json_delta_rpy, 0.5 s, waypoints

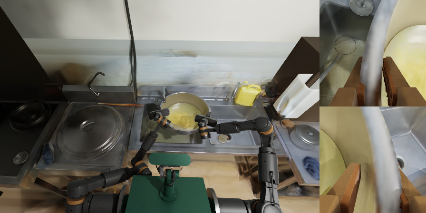R 606 -311 399, 64 -39 -67, -43 -90 12, 20. L 660 50 400, 71 -6 -70, 15 -96 24, 11. Camera -107 23 1381, 64 3 -77, 4 -100 -1

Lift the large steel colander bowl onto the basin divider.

{"right": {"position": {"x": 41.3, "y": -128.0, "z": 2.5}, "rotation": {"roll": 0.5, "pitch": -0.9, "yaw": 3.0}, "grip": 0.00}, "left": {"position": {"x": 21.7, "y": -128.1, "z": 2.8}, "rotation": {"roll": -20.7, "pitch": -4.0, "yaw": 3.9}, "grip": 0.00}}
